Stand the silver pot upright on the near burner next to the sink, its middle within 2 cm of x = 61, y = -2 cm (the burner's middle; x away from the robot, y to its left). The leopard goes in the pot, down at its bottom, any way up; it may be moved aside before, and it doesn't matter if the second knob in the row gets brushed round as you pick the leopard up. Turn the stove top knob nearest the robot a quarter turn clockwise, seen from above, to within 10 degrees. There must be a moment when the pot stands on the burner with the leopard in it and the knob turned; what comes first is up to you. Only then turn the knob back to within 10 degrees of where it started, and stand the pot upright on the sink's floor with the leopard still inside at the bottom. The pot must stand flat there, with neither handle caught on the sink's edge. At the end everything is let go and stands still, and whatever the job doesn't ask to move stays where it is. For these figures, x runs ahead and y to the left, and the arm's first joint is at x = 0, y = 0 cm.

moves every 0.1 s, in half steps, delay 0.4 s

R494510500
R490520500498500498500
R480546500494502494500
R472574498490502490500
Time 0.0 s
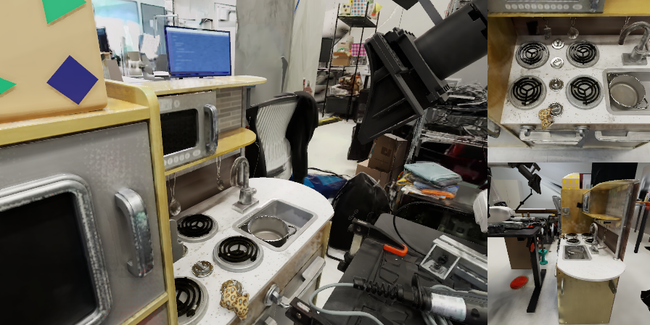C522 R546525343442567547563501577073

R466604498486504484494
R472628496482506478494
R478626494484506478500
R480622494484506478496
R478618494486506480500
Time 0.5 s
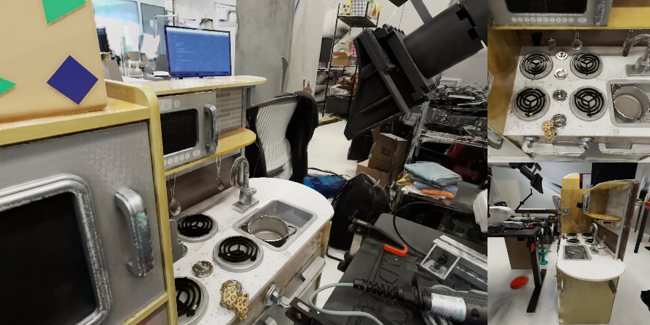C522 R539527345439564547562502578069

R478622496486506480500
R480628492484508478500
R482628492484508476500
R482624490484506478500
R482620492486506478494
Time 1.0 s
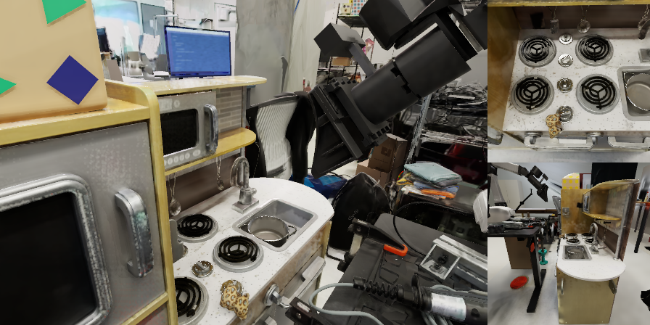C522 R530543346444570544563503577059

R478614494488506480494
R476608494488506482500
R468600498490506484496
R464592502492506488500
R464588502494506488500
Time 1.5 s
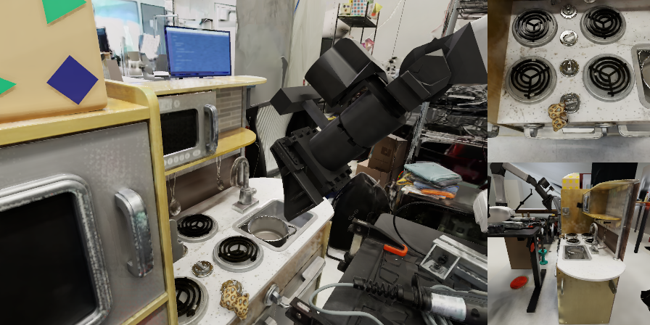C522 R523563345452579539565502576050

R468594500492506488500
R470598502492506488500
R476592502494506488500
R484586500494504488500
R486578500496504490500
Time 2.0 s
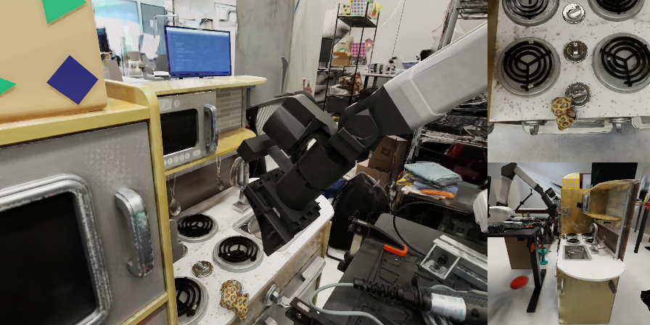C522 R515579346458584535566503575046

R488570502498504492500
R496558500498502492500
R502554498498502492500
R502550498498502494500
R502550498498502492500
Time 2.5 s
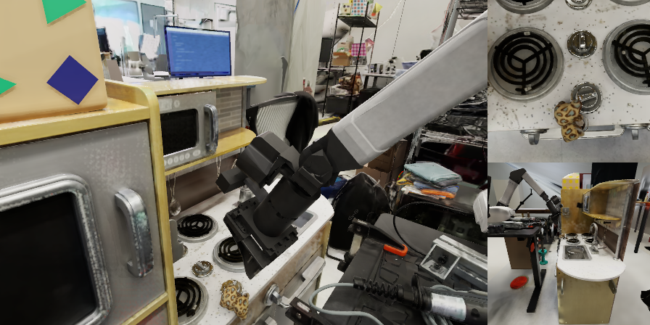C522 R509592348461586533568503573046

R506550496498502492500
R506548496498502492500
R506546496498502492500
R508548496498502492500
R508546496498502492500
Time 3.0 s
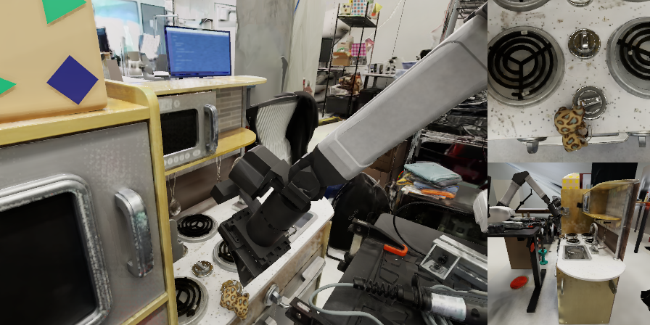C522 R508597349461586533568503573046

R510542496498502492500
R510536494498502492500
R510532494498502494500
R510530494498502494500
R512530494498502492500
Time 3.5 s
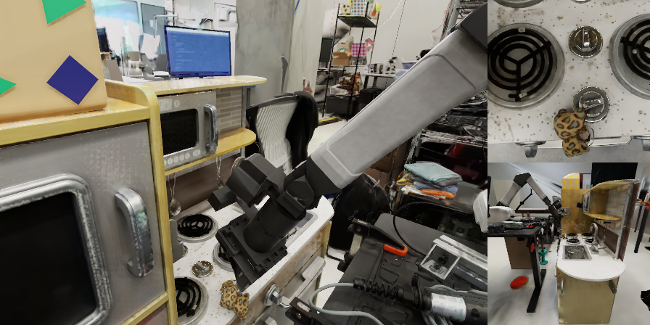C522 R507600349461586533568503573046

R514530494498502492500
R512526494498500494500
R510516494
R506508496
R504506496
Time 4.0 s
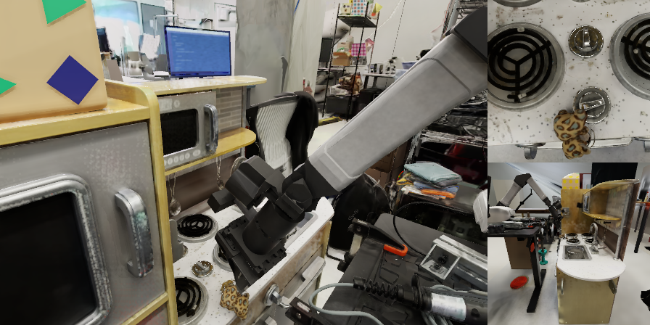C522 R507602349462587533568502573046

R504506496
R504506496
R506506496
R506506498
R506506498
R508506496
R506504496
R506504498
hold
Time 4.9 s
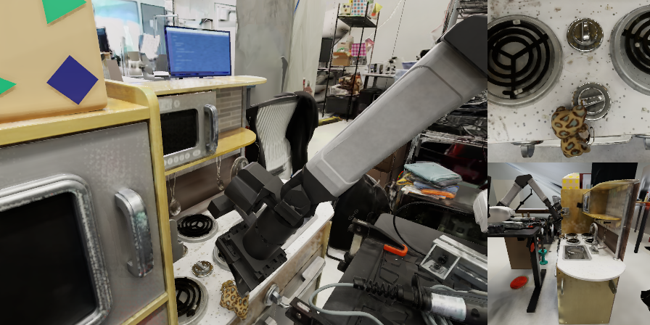C522 R507604349463587533568502573046

hold
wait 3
R496504502502504500511
R492508506504508502511
R482522514508514506522
R474532518510518508517
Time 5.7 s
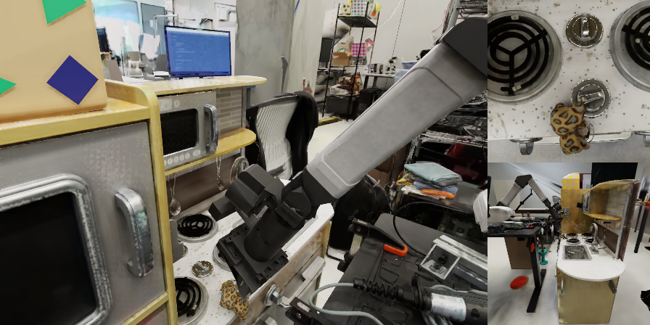C522 R508604348464587532568502573046

R468546524510520508508
R460554530510522508500
R454548534508518510500
R454536534508512510500
R458518530506508510500
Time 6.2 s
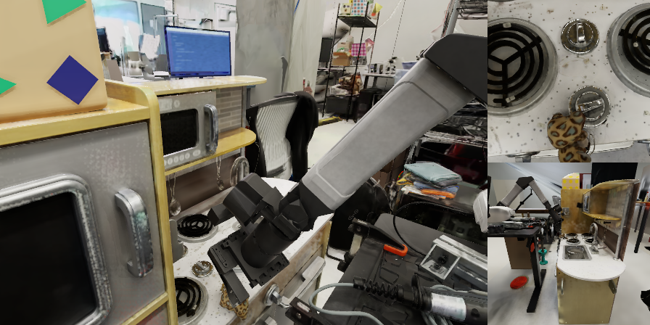C522 R506611350464585538573500569075

R462508526506504510500
R468494522506504508500
R472492520504504508500
R476492518504504506500
R478492516504504506500
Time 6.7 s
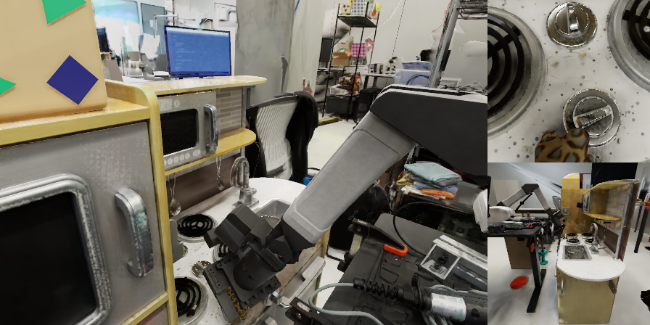C522 R503623353466584542577499564075

R478492516504504506500
R478492516504504506500
R482492514502502506460
R490492508502502504460
R494492504500500502460
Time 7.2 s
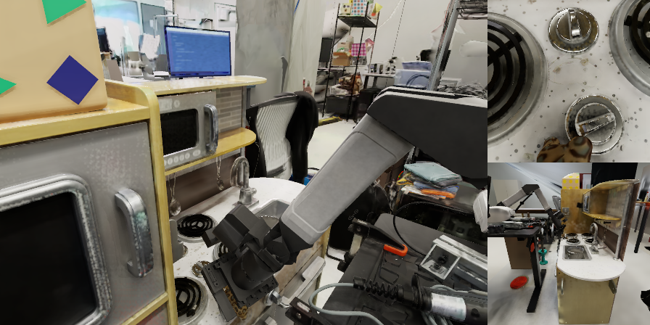C522 R502623354465583543577500564074

R496494504500500500462
R496494502500500500465
R500498500500500500465
R506502498500500498465
R508490500
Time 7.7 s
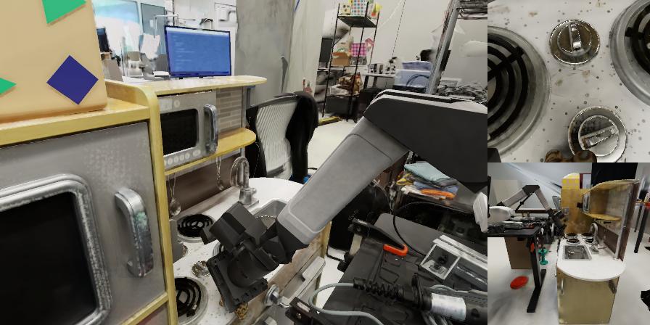C522 R499622355464582544578501563036

R508478504
R510450512
R508420522
R510390550506500508490
R512368576510502514490
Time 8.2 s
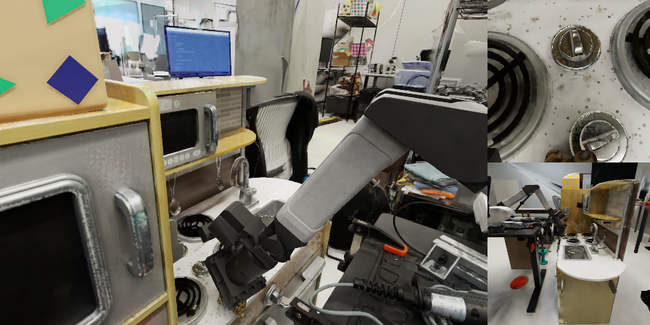C522 R500622355465583544578500563036

R524388590512502514490
R538424586510502510490
R544458576508498506490
R546476568508498506490
R542476572510498508490
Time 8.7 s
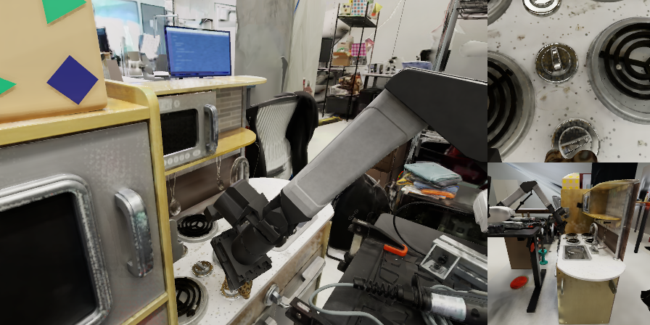C522 R503609364465581547580500560036

R542476574510498508490
R532480550506496504490
R534486550506496504490
R532486556508496506490
R536490570508498506490
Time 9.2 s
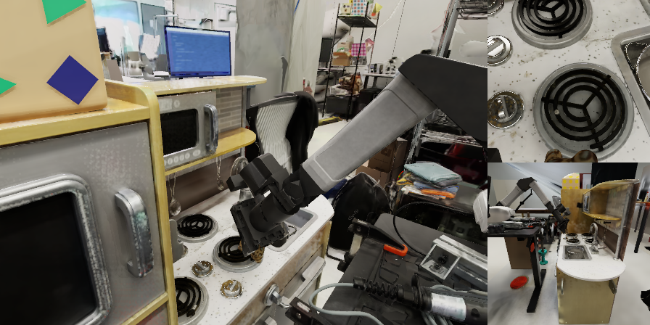C522 R510605381463576554583501556036

R534496552506498502490
R532502558506498504490
R526506564508496504490
R530510574508498506490
R536514578508498504490
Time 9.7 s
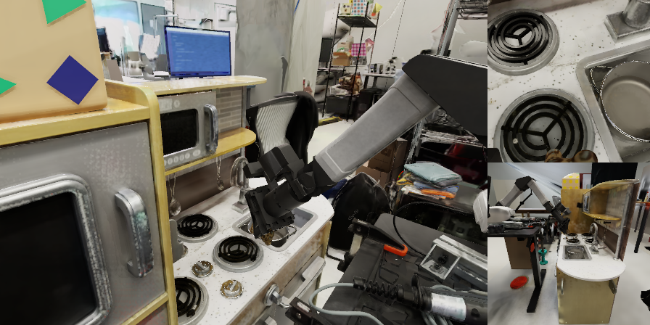C522 R518604394463572559585500553036

R532514570506498504490
R524514558504496502490
R510508538504494502490
R506506530504492502490
R506506528504492502490
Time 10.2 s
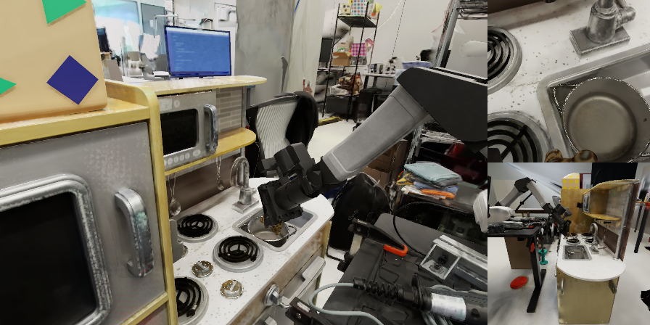C522 R525607407464569563587500550035

R508506530504494504490
R512506530504496502490
R510504526
R506500520
R504500518502494502490
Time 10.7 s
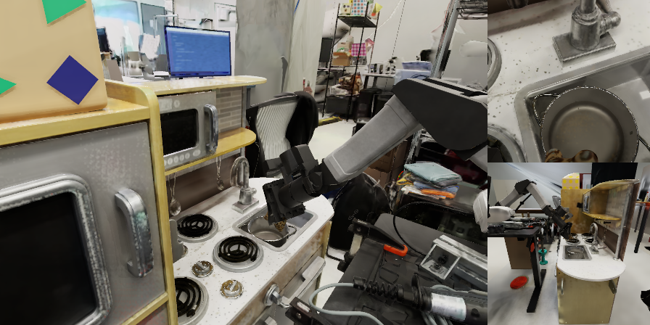C522 R527609412463568564586501550035

R506502520
R510506522
R510506516
R508506510
R506502506
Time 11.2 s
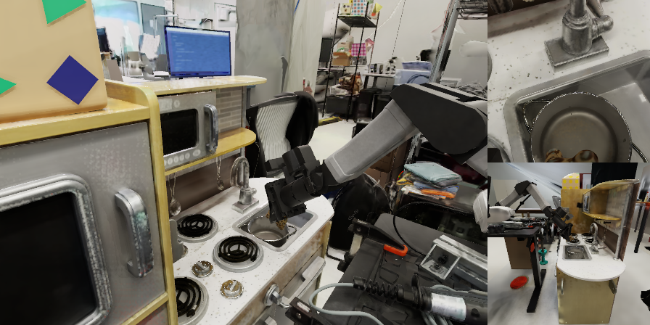C522 R528609416462567564587501550035

R504502506
R504502506
R504502506
R504502504
R504502502
hold
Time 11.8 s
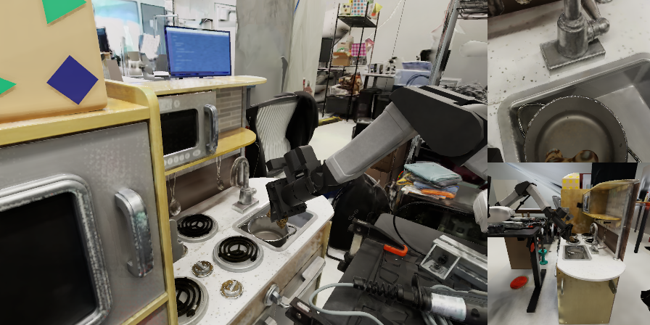C522 R529610418461566564586501551035

hold
hold
hold
R498502504
R496504508
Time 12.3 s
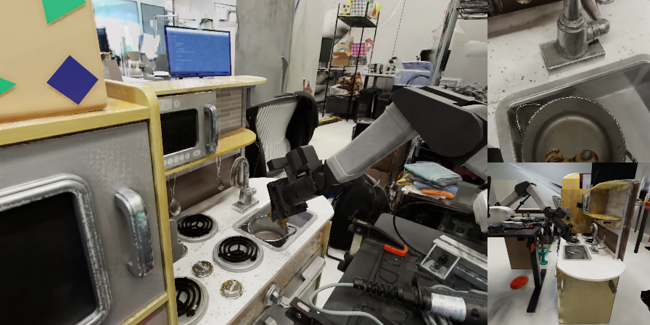C522 R529610418460566564585501552035

R490508518
R488510522
R486514530
R484518534
R486520534
R488524530
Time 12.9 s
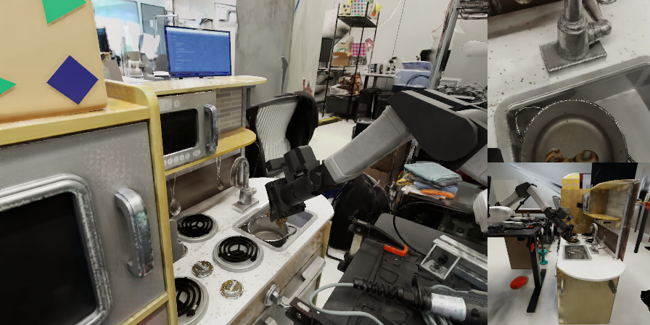C522 R528611420460566563585501552035

R490528524
R492532520
R494540514
R494546512
R496548510
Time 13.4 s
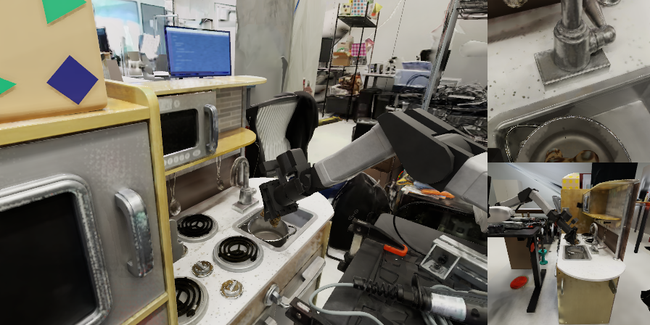C522 R525616427461566564585501552035

R498548508
R498538506
R498528506
R498514508
R498506508
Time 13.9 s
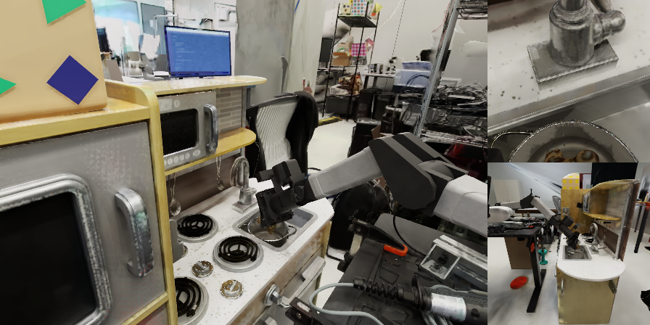C522 R523625430460566564585501552034

R498500506
hold
R500500502502502500517
R502502502502502500517
R502502500500502500516
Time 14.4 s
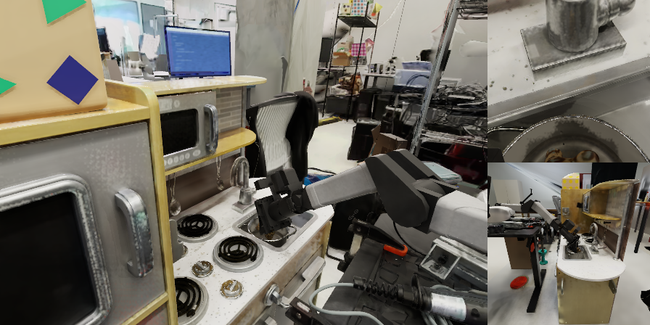C522 R522630430460566563585501552034

hold
hold
hold
hold
hold
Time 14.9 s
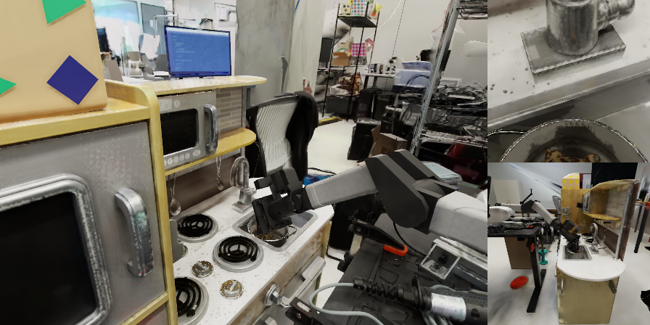C522 R522630431460566564585501552050

R500490502
R498478502
R496458506
R494440510
R494422512
R490400516508500504500
R496386510508500506500
R500378506510500508500
R514386504508498508500
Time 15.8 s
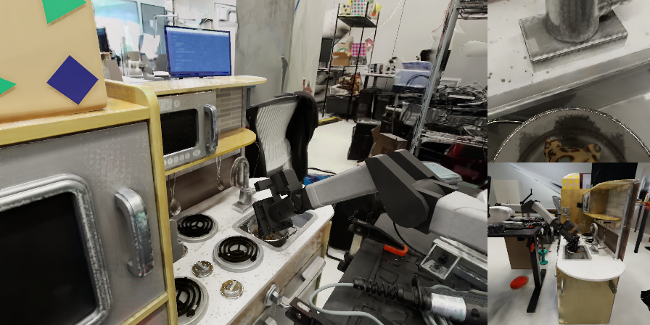C522 R524632429462569561585501552050

R528402504504496508500
R548426506500492508492
R556440508500490508492
R550448508500488508500
R524446506502488508500
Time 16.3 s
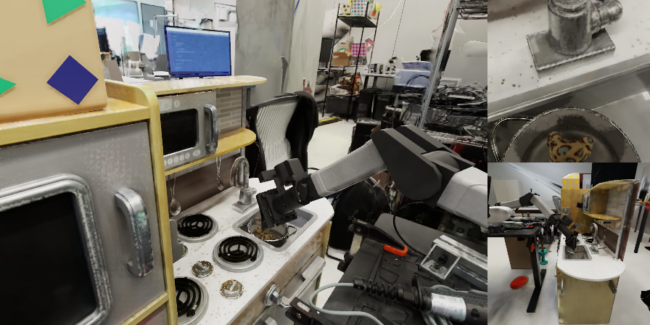C522 R527621426461569562585502552050

R508438506504486508500
R502432506506486508500
R504430510506488508500
R510432516506490508500
R510434516506492508500
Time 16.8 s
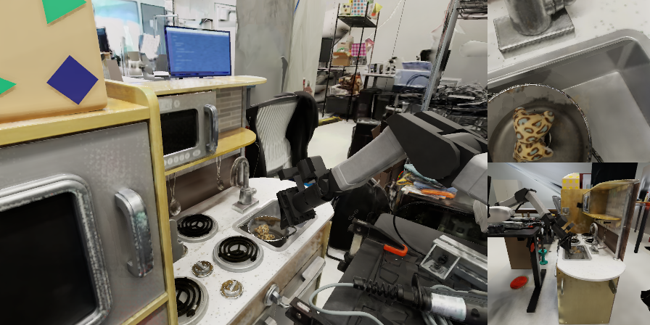C522 R539623426459571557585506553042

R504438512506492506500
R500440508506492504495
R500440508506492504495
R504438508506492504500
R506438510506494504500
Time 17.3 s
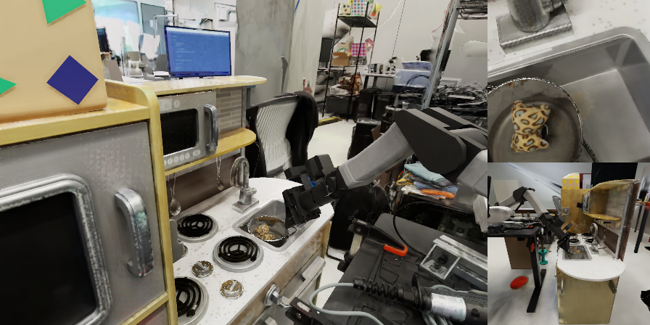C522 R542621426455571554582510556042

R504438512508494504500
R498440512508494504500
R492440510508496504500
R490440512508496504500
R492440512508496504500
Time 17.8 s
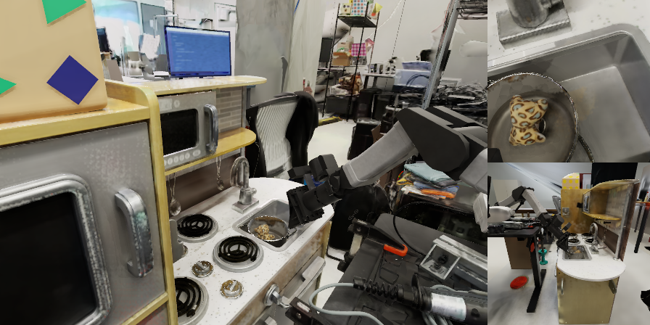C522 R544621426453571553581511558035

R490440512508496504500
R492444514508496504500
R494458512506498502500
R498480504
R502502496
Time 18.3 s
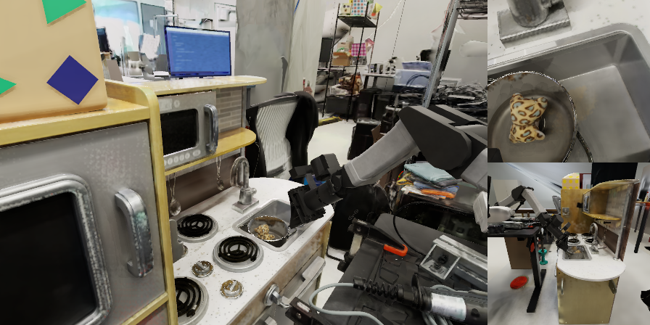C522 R544619426452570553580511559035

R504514492
R504512492
R502510496
R502508498
R500506498
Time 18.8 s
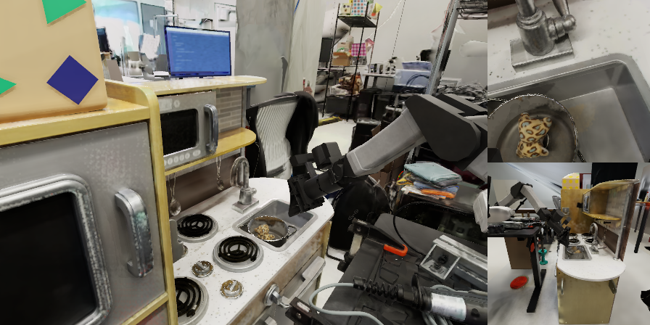C522 R543613428450567555579510560035

R502506500
R500506500
R500506500
R500506500
R496510506502500502500
R492516510
R482526522504502504500
R474536534508502506500
R468550538508502508500
R464562536508502508500
R464564530506502508500
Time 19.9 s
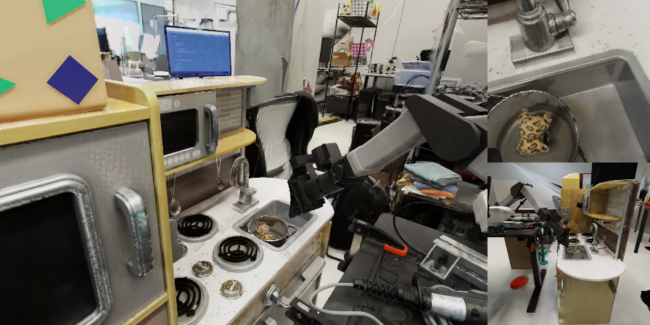C522 R543613429450567555579510560035

R468562526504502508500
R472552520502502506500
R474546512
R478540506
R478538502
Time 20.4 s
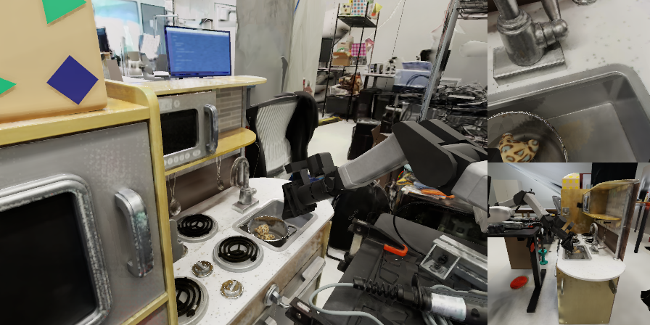C522 R539621436448562559579509560035

R480534496
R482530494
R484526490
R484526490
R486526488
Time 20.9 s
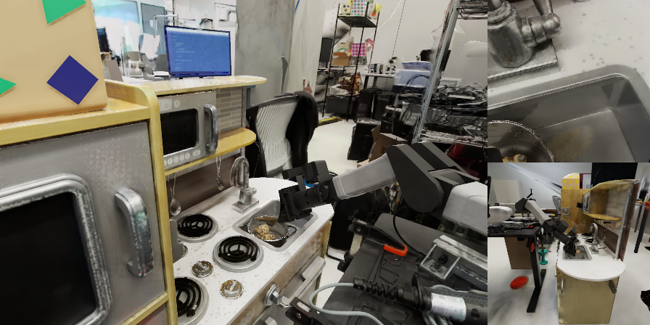C522 R538627441448560561580509560035

R486526490
R486526488
R486526488
R488524488498500500465
R492516492500500500465
R498502502502502500480
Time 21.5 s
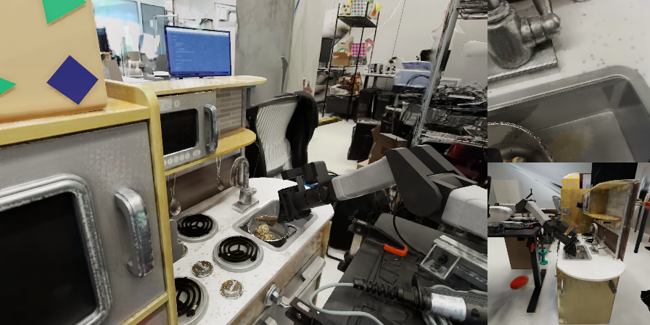C522 R537627441448560561580509560035

R500496504502500500494
R500498504502500500494
R500498502502500502494
R502486504
R504476502
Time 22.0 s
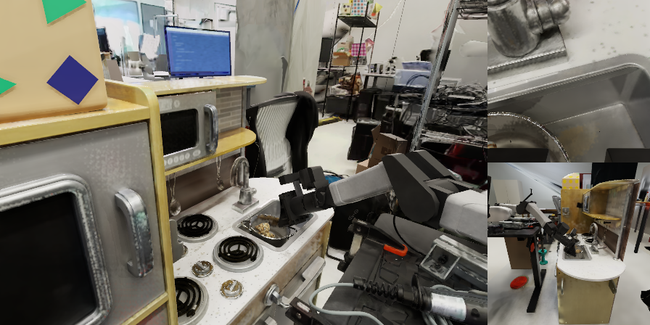C522 R535630439447561560580510560007

R506454502
R508432504
R504398504
R498362508
R482328504504498504494
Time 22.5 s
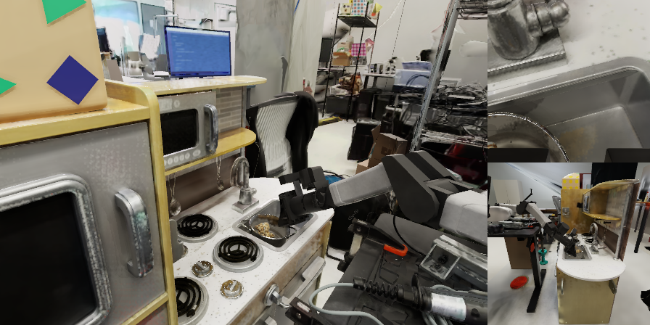C522 R535630439447560560580510560007

R482352508508498504495
R478348502510498506496
R466366476506496504496
R452376454504494502496
R438396442506492504496
